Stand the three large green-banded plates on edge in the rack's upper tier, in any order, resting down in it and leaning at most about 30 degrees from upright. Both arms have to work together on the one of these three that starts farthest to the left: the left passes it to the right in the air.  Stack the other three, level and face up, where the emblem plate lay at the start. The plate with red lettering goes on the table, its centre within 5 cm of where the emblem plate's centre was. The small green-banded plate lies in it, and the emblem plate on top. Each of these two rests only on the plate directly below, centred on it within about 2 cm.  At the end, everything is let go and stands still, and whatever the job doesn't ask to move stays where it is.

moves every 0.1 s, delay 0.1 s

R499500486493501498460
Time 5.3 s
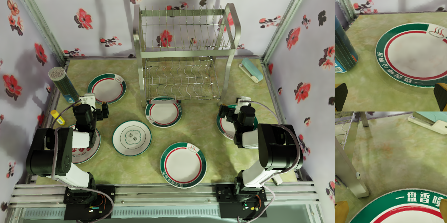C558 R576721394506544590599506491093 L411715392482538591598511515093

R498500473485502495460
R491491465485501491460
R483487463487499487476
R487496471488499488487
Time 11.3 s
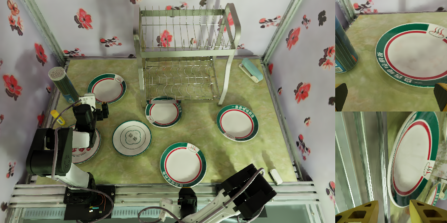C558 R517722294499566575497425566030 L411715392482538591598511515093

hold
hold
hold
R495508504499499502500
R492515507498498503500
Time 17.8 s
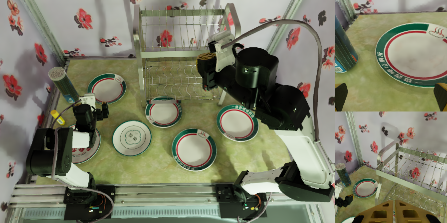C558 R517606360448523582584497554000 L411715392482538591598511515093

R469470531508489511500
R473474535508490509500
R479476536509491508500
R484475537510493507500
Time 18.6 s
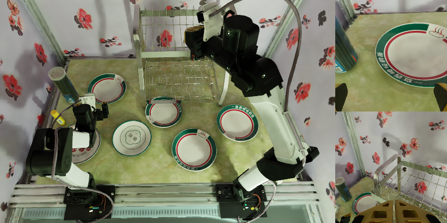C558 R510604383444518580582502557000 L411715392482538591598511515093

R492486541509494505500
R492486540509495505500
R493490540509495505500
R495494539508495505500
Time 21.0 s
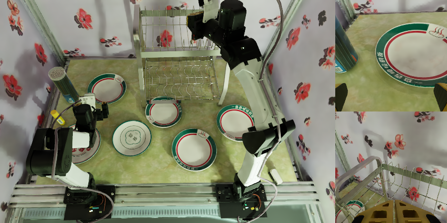C558 R513617417444519581583505556000 L411715392482538591598511515093

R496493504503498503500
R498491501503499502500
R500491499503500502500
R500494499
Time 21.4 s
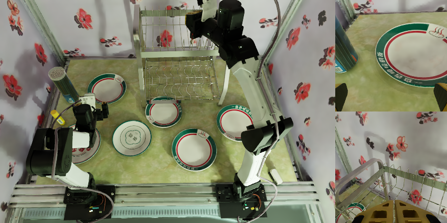C558 R512616418442516580582506558000 L411715392482538591598511515093

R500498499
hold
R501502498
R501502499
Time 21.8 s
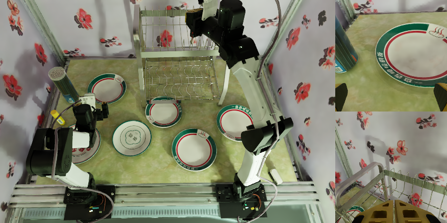C558 R512615418442514580582506558000 L411715392482538591598511515093

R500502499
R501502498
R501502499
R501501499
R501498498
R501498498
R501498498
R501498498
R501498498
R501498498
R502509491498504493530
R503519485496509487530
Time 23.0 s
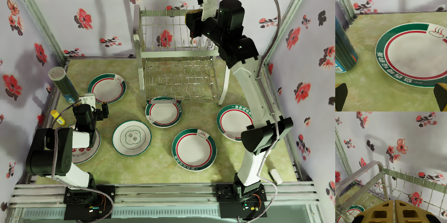C558 R512616419443515580582506557005 L411715392482538591598511515093

R501528475495510483518
R496532467494508481500
R496533466494506481500
R499533467494506481500
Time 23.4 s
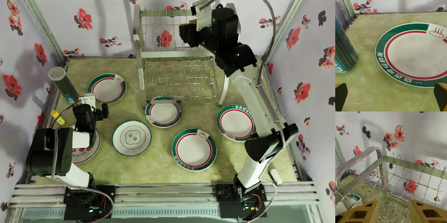C558 R511622410450525583585499552029 L411715392482538591598511515093

R501535467494505480500
R501537467494505480500
R503528477496504483500
R504528476496504483500
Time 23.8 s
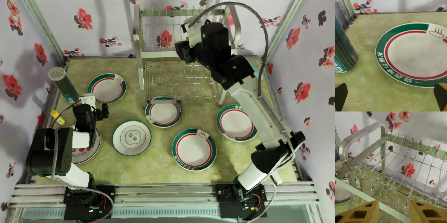C558 R508630399456536582586489550029 L411715392482538591598511515093

R505530474496504483500
R505536467495503481500
R505527474496502484500
R507526476497502484500
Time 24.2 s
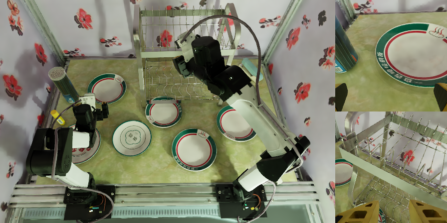C558 R508638389462544581584480550029 L411715392482538591598511515093

R508529474497503483500
R507536467495502481500
R506528475496502484500
R509527476497503484500
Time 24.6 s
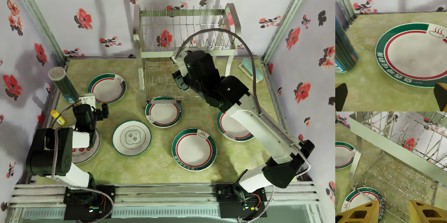C558 R508645380468551580581472551029 L411715392482538591598511515093

R511530474497503484500
R510536467496502482500
R510527476497503486500
R511527477497504486500
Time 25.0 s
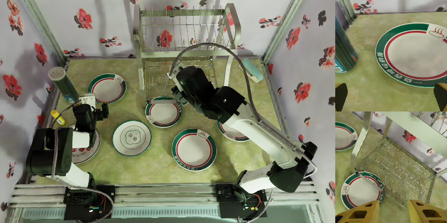C558 R508652371474556579577463552029 L411715392482538591598511515093

R512530475497504486500
R511536468496503483500
R511528476497503486500
R513527478498504486500
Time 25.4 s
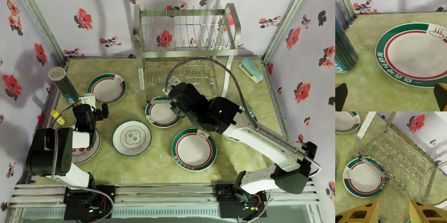C558 R508660362479560577572456554029 L411715392482538591598511515093

R514530476499505485500
R514535470499504483500
R513527478499503486500
R516527480500504486500
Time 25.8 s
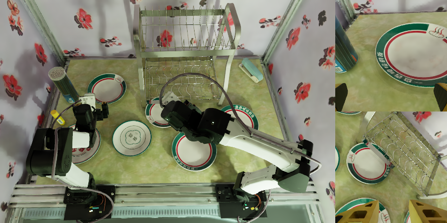C558 R508668354484564575567451556029 L411715392482538591598511515093

R517528479501504485500
R517535472500502482500
R515527479501502484500
R516527481501503484500
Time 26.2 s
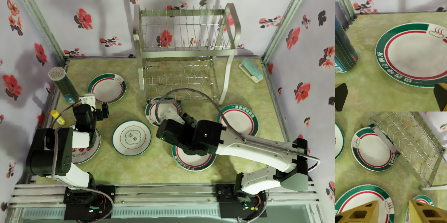C558 R509677346489566574562446557029 L411715392482538591598511515093

R516530479501502483500
R515538473501501480500
R515533480501501481500
R517531481502502481500
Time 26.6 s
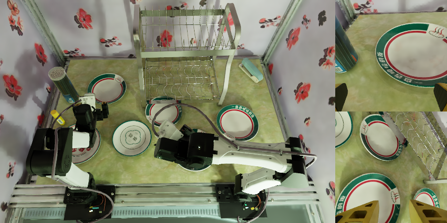C558 R510685338493568573557442559029 L411715392482538591598511515093

R518530479502501481500
R518534473502500479500
R518527480502500480500
R520526481503500480500
